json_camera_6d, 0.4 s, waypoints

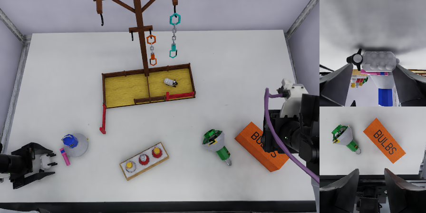R 299 83 660, 1 -13 99, 100 -1 -1, 48. L -388 197 872, 37 27 89, -28 -88 38, 72. Camera 899, -2 -37 -93
{"right": {"position": [0.299, 0.083, 0.660], "rotation": [-0.014, -0.991, -0.132, 1.000, -0.013, -0.012], "gripper": 0.048}, "left": {"position": [-0.388, 0.197, 0.872], "rotation": [-0.887, 0.387, 0.251, -0.277, -0.882, 0.382], "gripper": 0.072}}

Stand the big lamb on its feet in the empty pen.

{"right": {"position": [0.299, 0.082, 0.661], "rotation": [-0.010, -0.991, -0.135, 1.000, -0.008, -0.014], "gripper": 0.048}, "left": {"position": [-0.391, 0.191, 0.878], "rotation": [-0.893, 0.377, 0.244, -0.278, -0.891, 0.359], "gripper": 0.072}}
